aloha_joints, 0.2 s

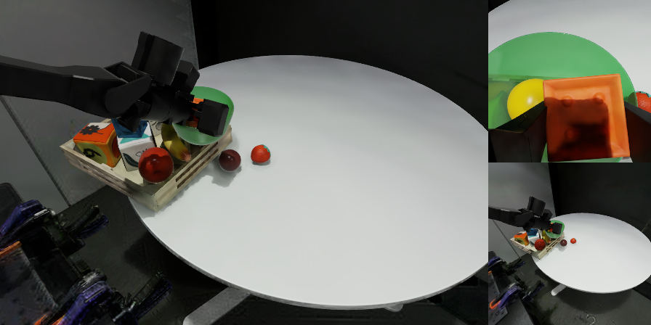R joints -2 110 78 -4 -14 -9, 540 25 143, 79 22 -57, 25 -97 -1, 46. Camera 205 -414 487, 54 51 -67, 68 -74 -1
[-0.031, 1.917, 1.361, -0.071, -0.243, -0.154, 0.53]

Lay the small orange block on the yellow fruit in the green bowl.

[-0.031, 1.917, 1.353, -0.055, -0.248, -0.151, 0.86]
